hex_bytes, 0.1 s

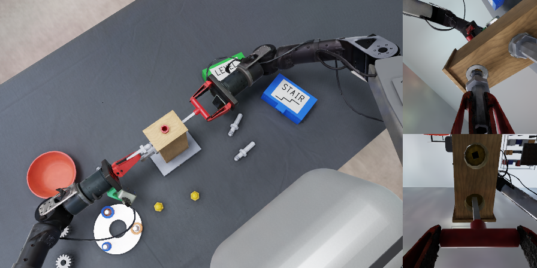R 2 746 286, -77 -1 -64, 64 1 -77, 63. L -166 744 157, 79 -2 61, -37 79 50, 14. Camera 919, 0 96 28, 100 0 0

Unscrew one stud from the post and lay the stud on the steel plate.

80080080080080080084280E7FF7E67FF7F57E5FFF
